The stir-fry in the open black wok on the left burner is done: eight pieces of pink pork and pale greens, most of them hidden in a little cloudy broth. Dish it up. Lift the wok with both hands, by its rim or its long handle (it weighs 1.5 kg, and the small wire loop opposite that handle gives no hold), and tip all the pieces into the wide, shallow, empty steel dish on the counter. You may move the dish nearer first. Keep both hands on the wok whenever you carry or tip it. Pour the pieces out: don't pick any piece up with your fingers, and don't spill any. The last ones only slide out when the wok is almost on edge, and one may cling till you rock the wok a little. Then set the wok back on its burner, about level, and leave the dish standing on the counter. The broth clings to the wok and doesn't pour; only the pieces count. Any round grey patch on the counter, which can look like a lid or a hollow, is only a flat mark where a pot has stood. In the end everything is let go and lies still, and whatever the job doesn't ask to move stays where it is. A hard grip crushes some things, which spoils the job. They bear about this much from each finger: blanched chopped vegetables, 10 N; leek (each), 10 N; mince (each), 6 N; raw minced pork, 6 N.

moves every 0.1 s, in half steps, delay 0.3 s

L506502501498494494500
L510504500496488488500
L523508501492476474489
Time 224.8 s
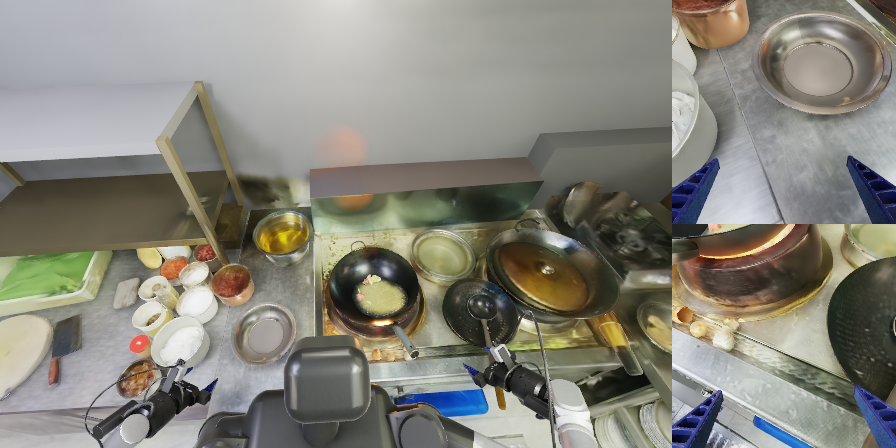C547 R615765342457560568585500553104e609683252 L383765328527561575594500466103e393710218

L531510503488466462489e512502492
L540512501488462455484e512500492
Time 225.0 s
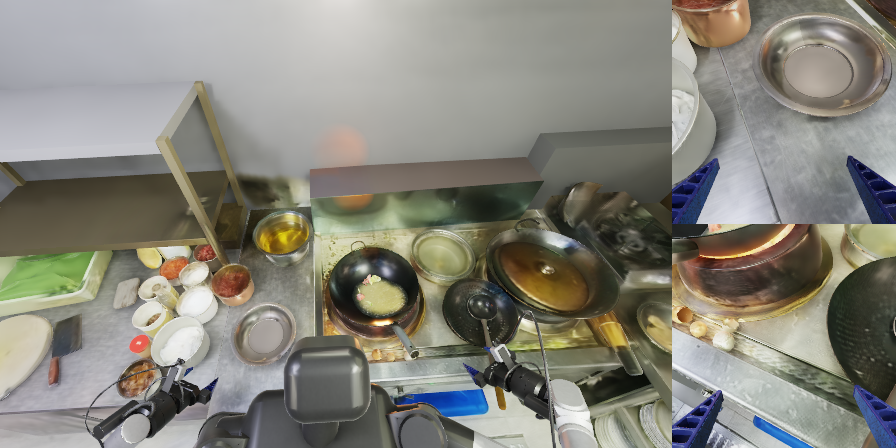C547 R615765342457560568585500553103e609683252 L384765328526561575595497469103e393710218

L541510506488460455489
L541514503485462454485
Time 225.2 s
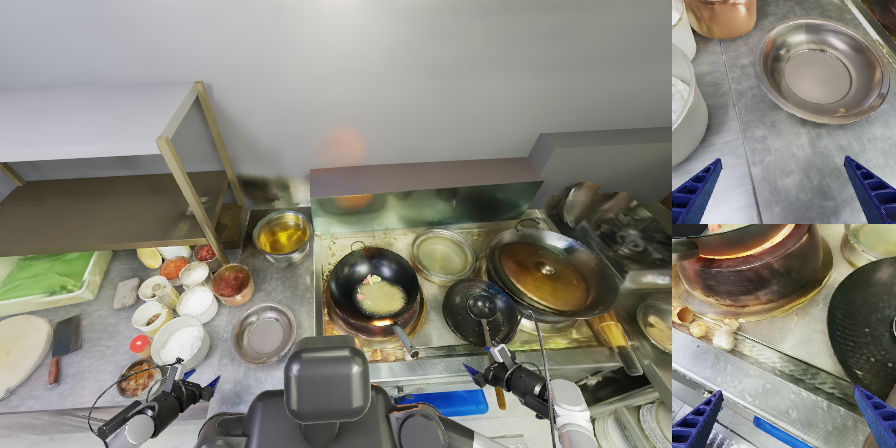C547 R615765342457560568585500553103e609683252 L386766328525561576597485480096e394709217

L542514505488462455490
L540522509486462456488
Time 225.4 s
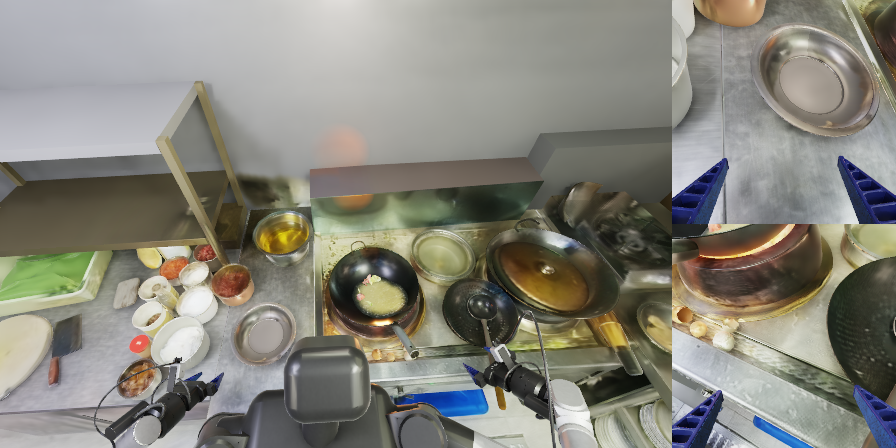C547 R615765342457560568585500553103e609683252 L389768329524560577595468496087e395709216

L542526512488464458492
L540530516489466459489
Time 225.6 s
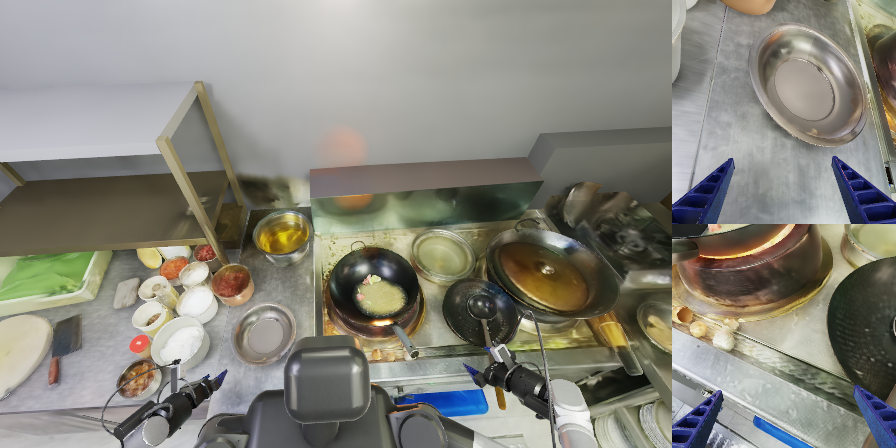C547 R615765342457560568585500553103e609683252 L393769330522559577587452511077e395707216

L543532519489466459492
L542532522490466461489
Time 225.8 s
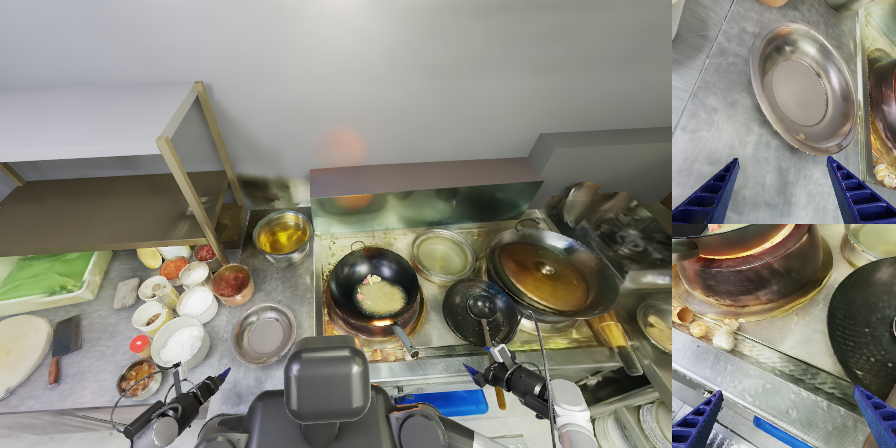C547 R615765342457560568585500553103e609683252 L397771331521560577575440526070e394707216

L543532524490466461493
L540532523490468461490
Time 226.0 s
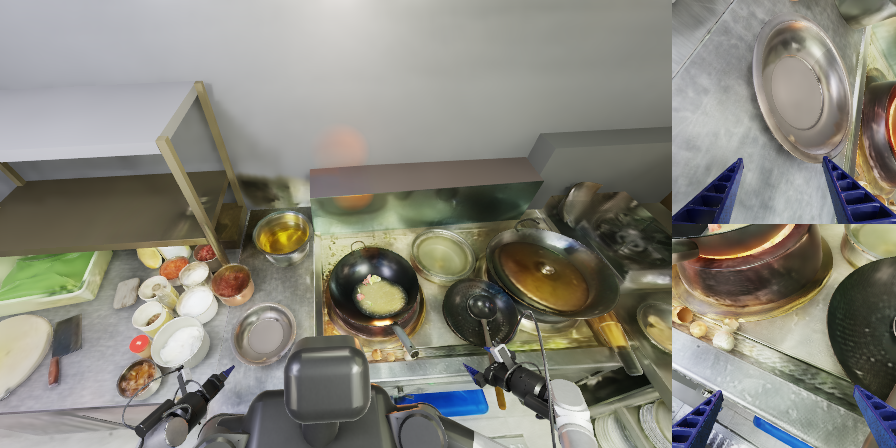C547 R615765342457560568585500553103e609683252 L401775332519560577561431539063e394708217

L538528523491470462493
L526520516493478473494
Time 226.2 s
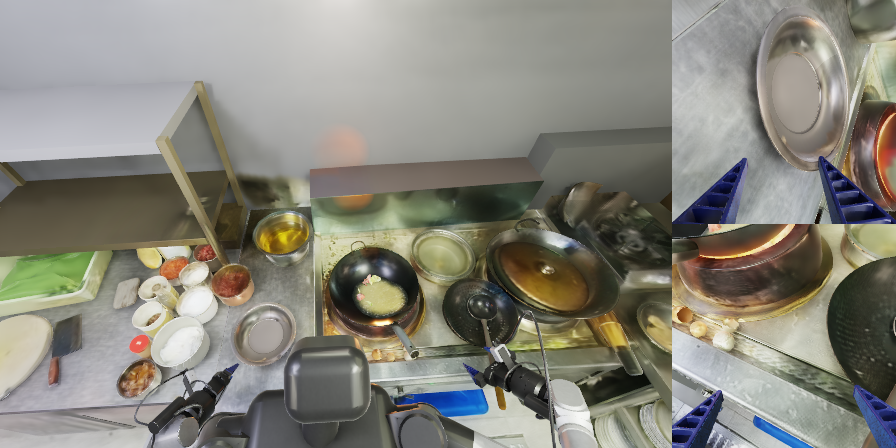C547 R615765342457560568585500553103e609683252 L405779334518561577545425549057e395713218

L517512510496486483500e532538504
L508506504498492494500e521520502
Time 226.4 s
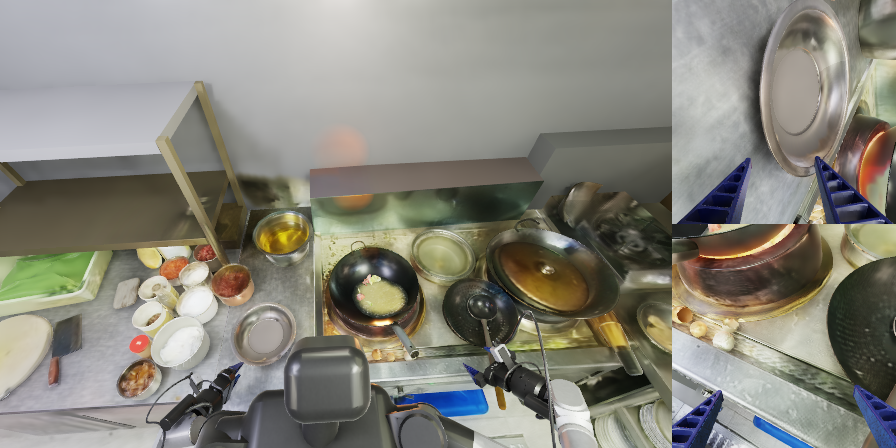C547 R615765342457560568585500553103e609683252 L409782336517561577527422556051e399720219

L504502502
hold
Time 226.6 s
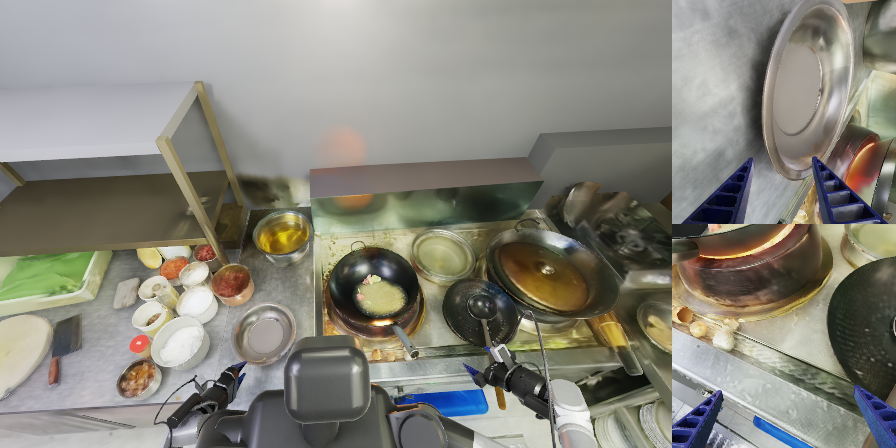C547 R615765342457560568585500553103e609683252 L411784338517562577517421560048e402725220

hold
hold
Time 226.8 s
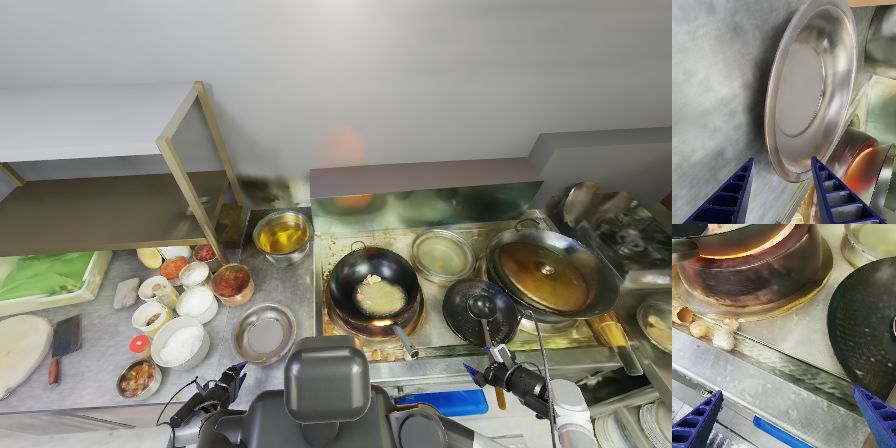C547 R615765342457560568585500553103e609683252 L411785338516562577514422560047e404727220

L501512509500500500495
L501524519500500500495
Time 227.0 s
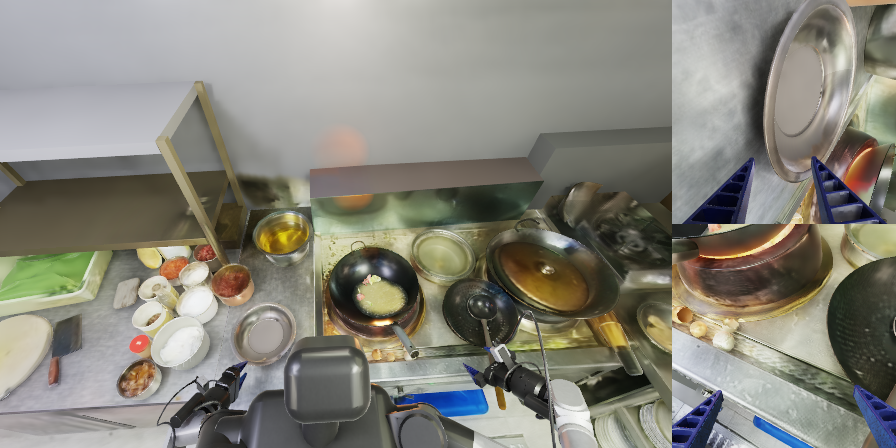C547 R615765342457560568585500553103e609683252 L412784338516562577514422560047e404727220

L502540530499500498487
L503550539499500498489
L506546537500500500486
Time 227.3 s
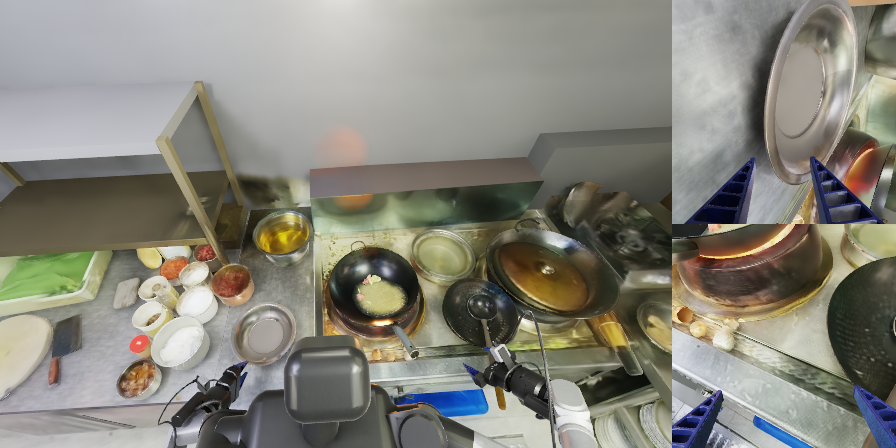C547 R615765342457560568585500553103e609683252 L412786339516562577514421560044e404729221

L507536531500500500491
L504524524502500499492
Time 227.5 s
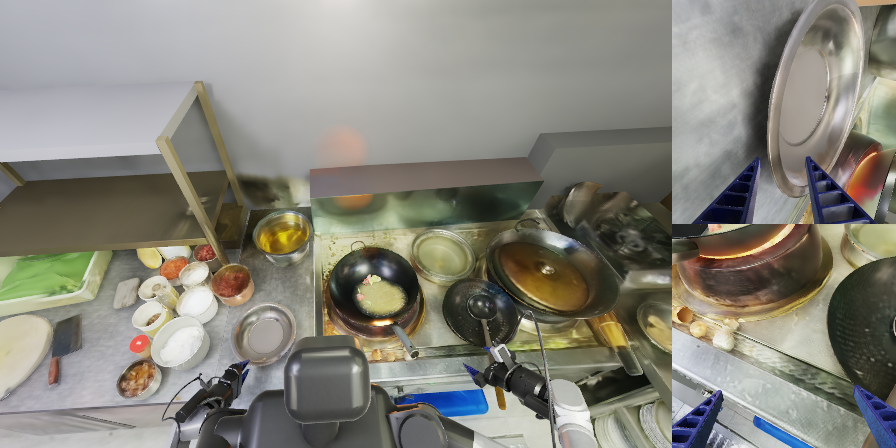C547 R615765342457560568585500553103e609683252 L412790343516562577514422560036e404732225

L503516518500500500495
L501510509500500500476
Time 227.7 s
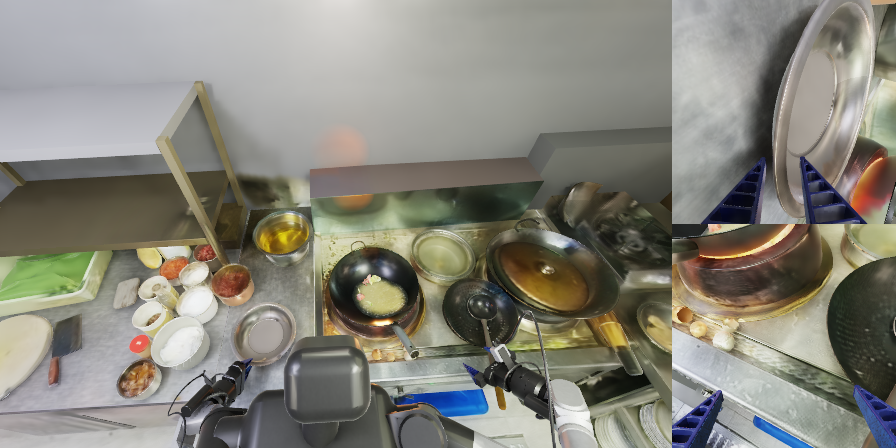C547 R615765342457560568585500553103e609683252 L412795346516562577514422560027e404736228

L502502503500500500478
L500502500500500500492
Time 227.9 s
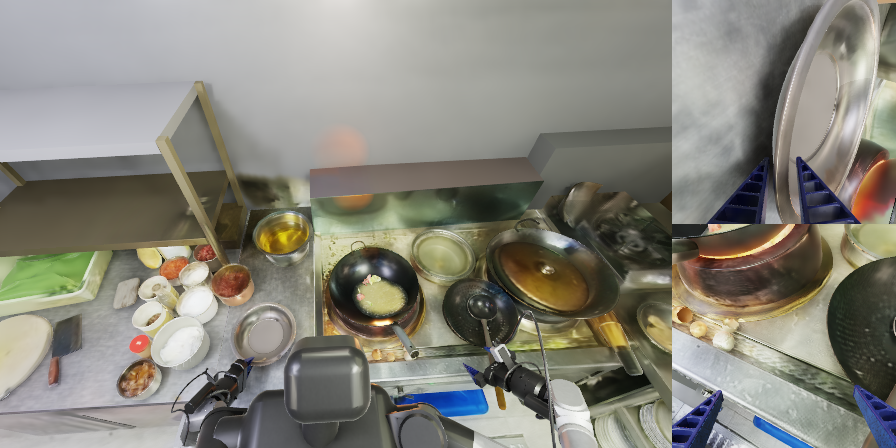C547 R615765342457560568585500553103e609683252 L413797348516562577514421560022e405738230

L500498500500500500493
L500498500500500500493
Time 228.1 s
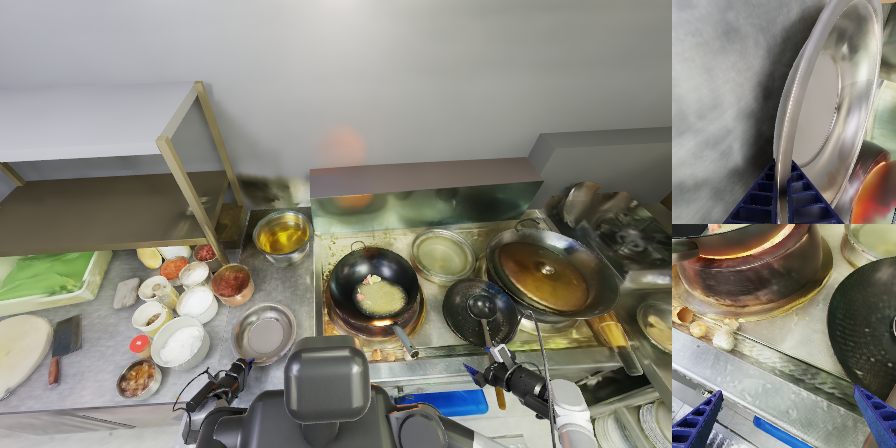C547 R615765342457560568585500553103e609683252 L413798349516562577514421560008e405739231

L500498500500500500493
hold
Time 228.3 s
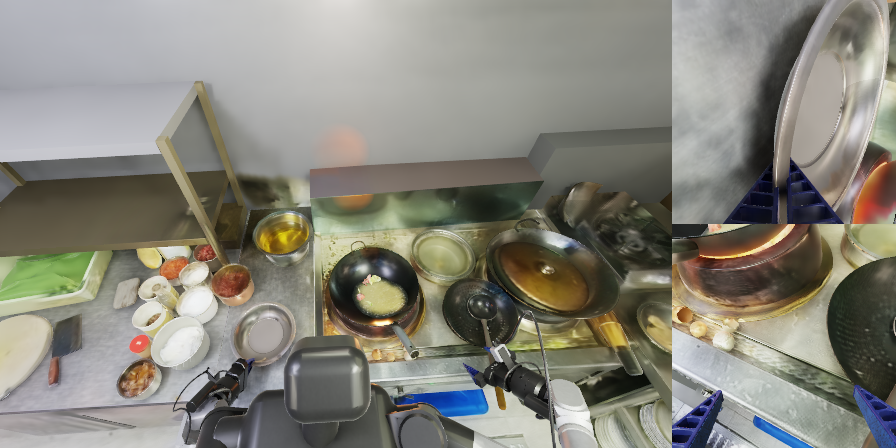C547 R615765342457560568585500553103e609683252 L413798349516562577514421560007e405739231

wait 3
L500490500
L500482500
L500472490500508500493
L498466477500516500493
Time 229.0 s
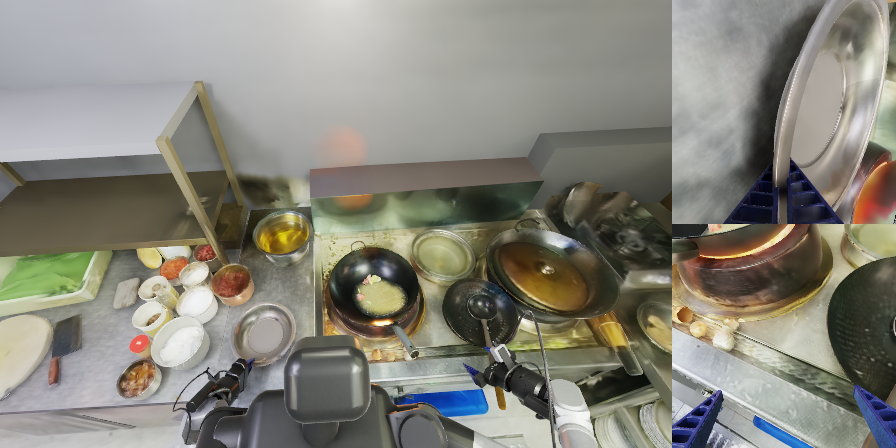C547 R615765342457560568585500553103e609683252 L413797349516562577514422561007e405739231

L496480456501530502493
L498494441501538502493
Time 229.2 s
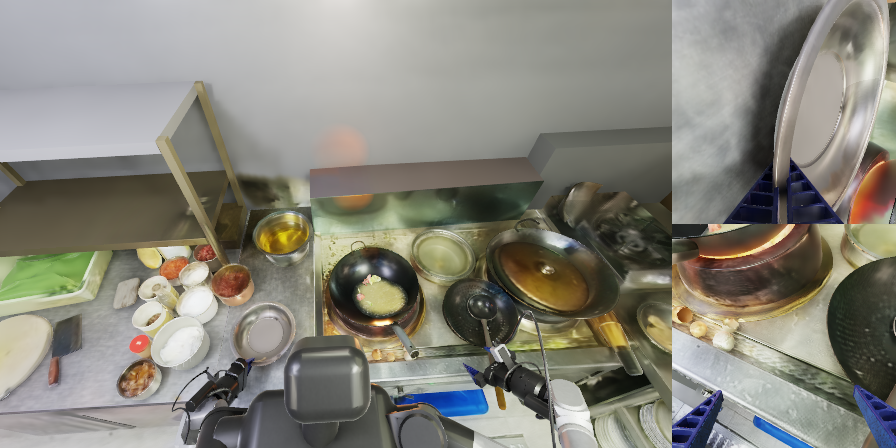C547 R615765342457560568585500553103e609683252 L413795348517562576514422560007e404738231

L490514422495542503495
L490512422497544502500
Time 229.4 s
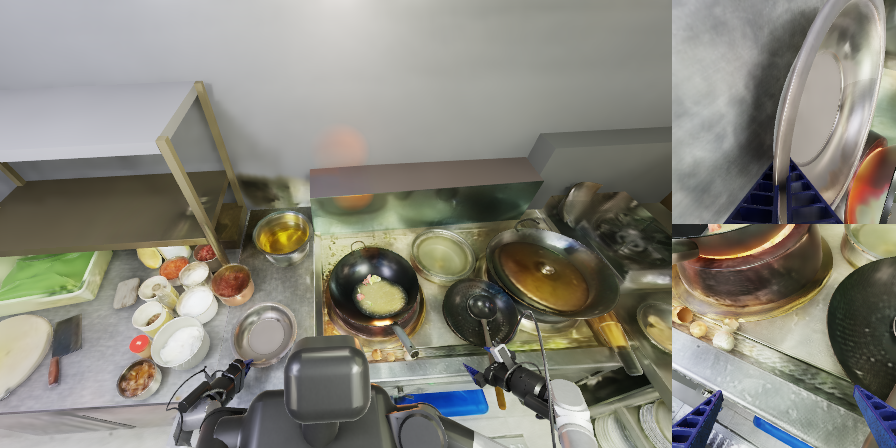C547 R615765342457560568585500553103e609683252 L414791346524561576519421558006e398732229

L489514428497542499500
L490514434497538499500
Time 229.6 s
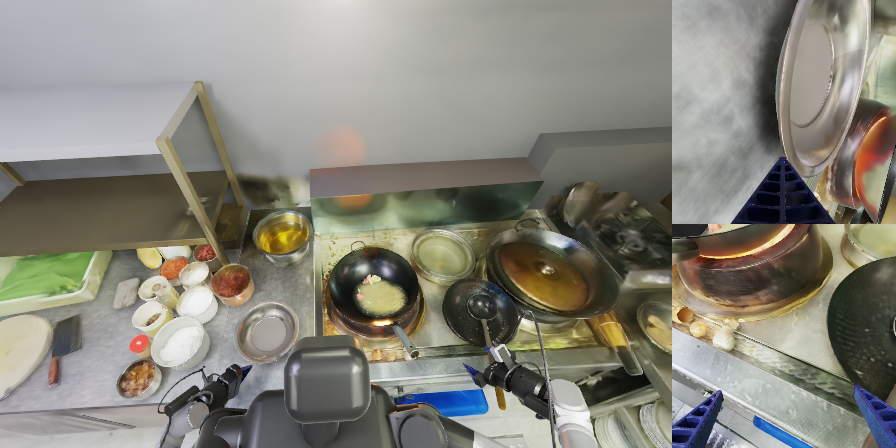C547 R615765342457560568585500553103e609683252 L415791339535561571528421554000e391724229

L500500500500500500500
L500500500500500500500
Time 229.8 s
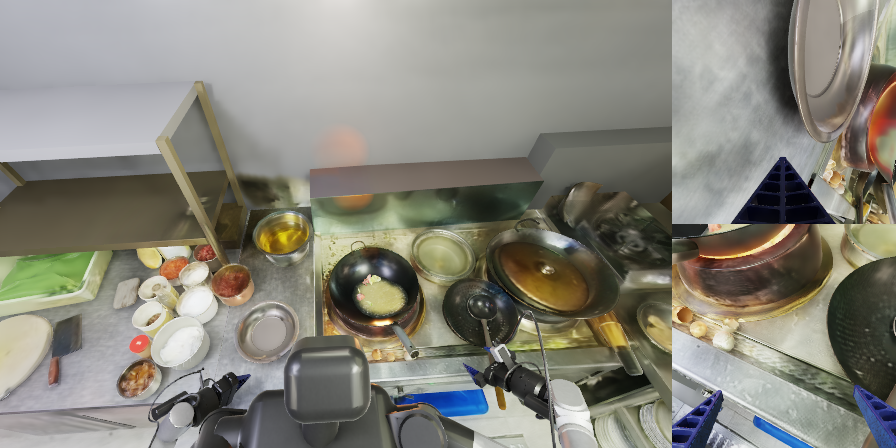C547 R615765342457560568585500553103e609683252 L414791331547561564537421549000e388721229

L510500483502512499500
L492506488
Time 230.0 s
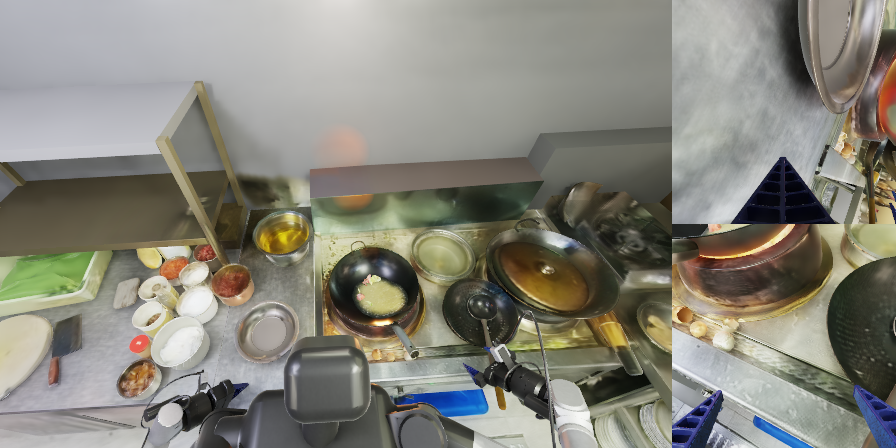C547 R615765342457560568585500553103e609683252 L413792327552562559541421546000e388721229

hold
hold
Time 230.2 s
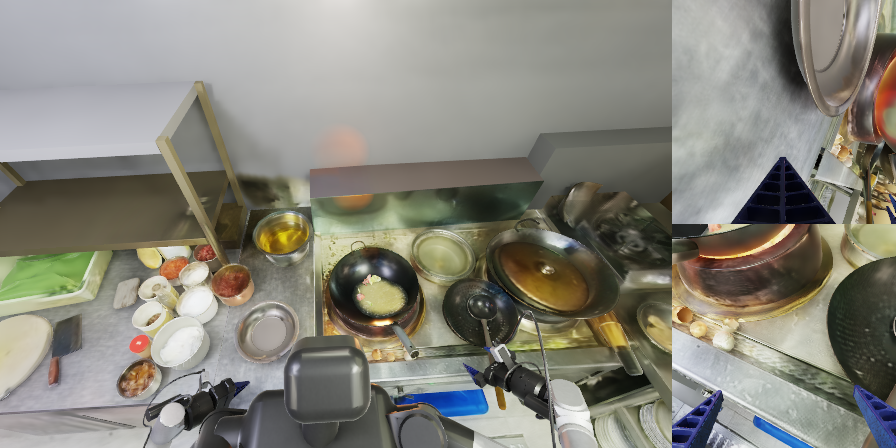C547 R615765342457560568585500553103e609683252 L415792327553561559541421545000e388721229

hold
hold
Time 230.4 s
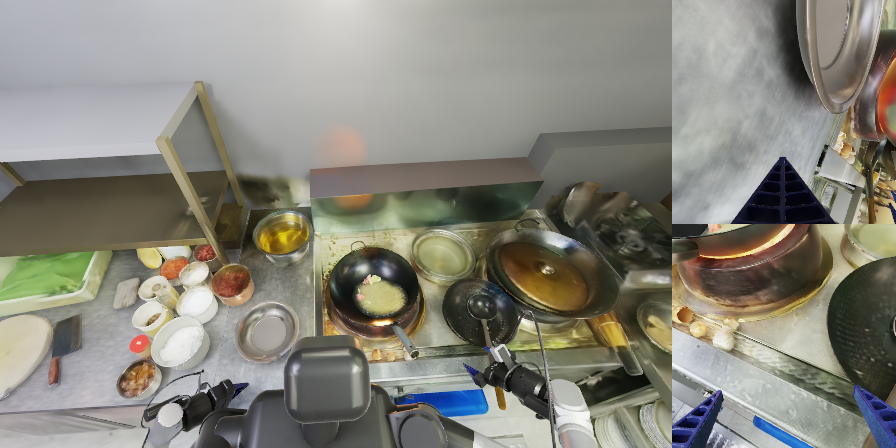C547 R615765342457560568585500553103e609683252 L414792326554561558542421544000e388721229

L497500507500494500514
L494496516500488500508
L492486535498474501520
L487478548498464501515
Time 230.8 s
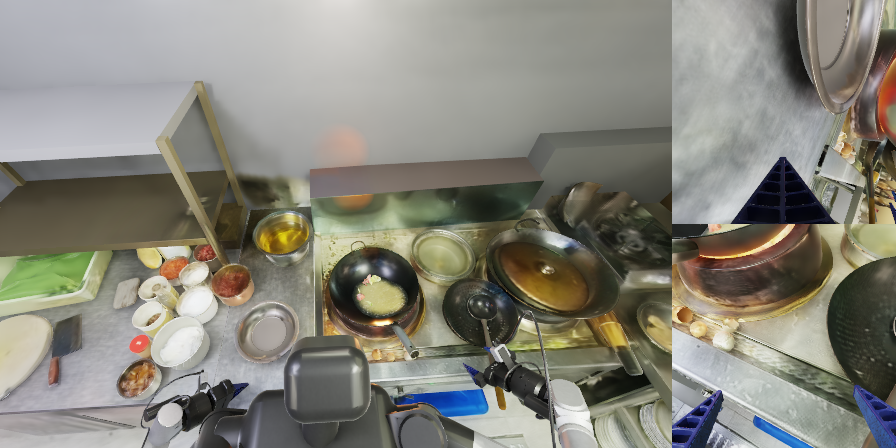C547 R615765342457560568585500553103e609683252 L414792327553561559542421545001e388721229

L490472553500464500526
L489474551500464500518
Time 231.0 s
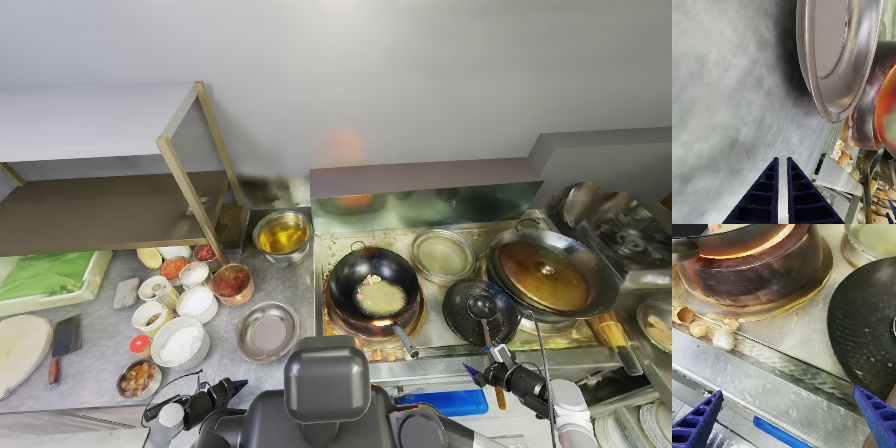C547 R615765342457560568585500553103e609683252 L412791329549562562539421548011e388720229

L496480537502474499516
L503486522502486499508
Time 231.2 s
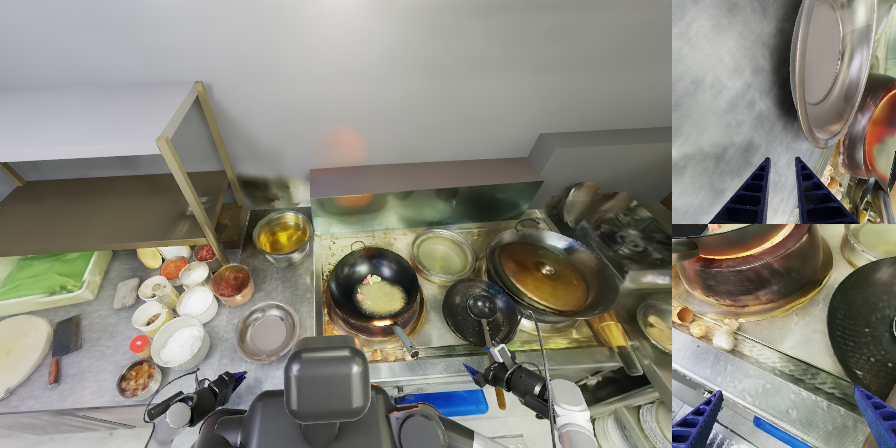C547 R615765342457560568585500553103e609683252 L410789335539562568532422554026e388719228

L501496512500492500500
L503496505
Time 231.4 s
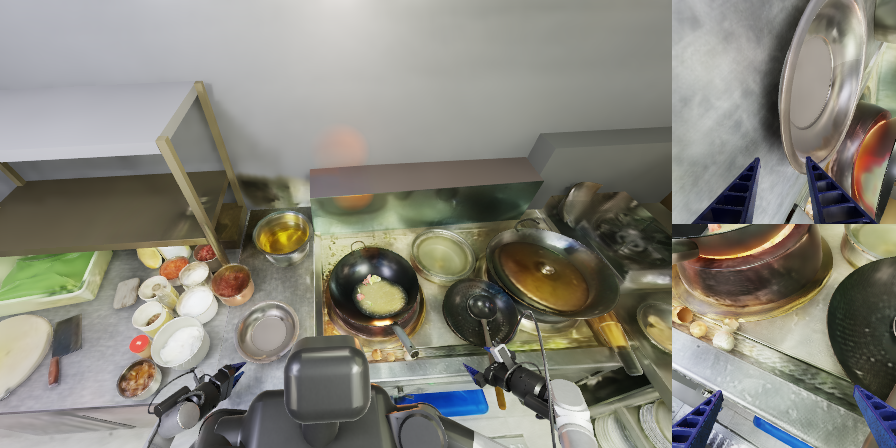C547 R615765342457560568585500553103e609683252 L409787340530562572525422557040e386717229

hold
hold
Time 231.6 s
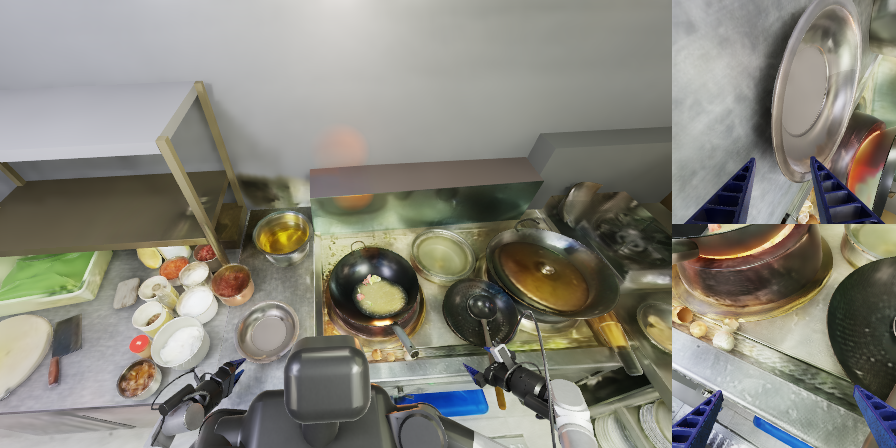C547 R615765342457560568585500553103e609683252 L409786342527562574522422558045e386718229

hold
hold
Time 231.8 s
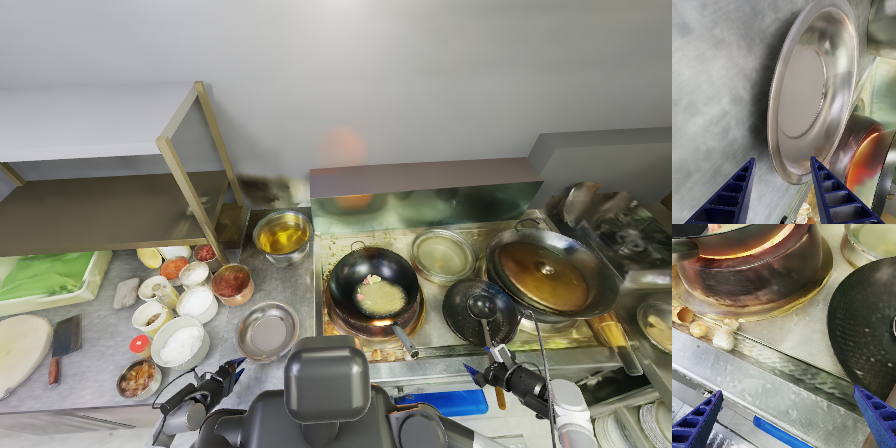C547 R615765342457560568585500553103e609683252 L409785342526562574522422558046e387718229

L503512508500500500496
L505522518
L508538533500500500488
L511548544500500500490
